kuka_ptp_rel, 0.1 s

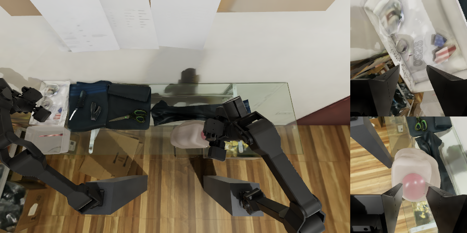R joints 26 87 86 -71 -22 -47, 262 -150 218, 10 48 -87, 97 -23 -1, 32. L joints 36 133 123 -60 -4 69, 422 675 93, 23 25 -94, -49 -80 -33, 47. Camera 135 -37 861, 30 2 -95, 0 -100 -2

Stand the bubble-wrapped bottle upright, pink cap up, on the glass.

R: PTP_REL {A1 0.28, A2 1.04, A3 1.79, A4 -0.59, A5 0.09, A6 0.28}
R: GRIP(0.0)
L: GRIP(48.6)
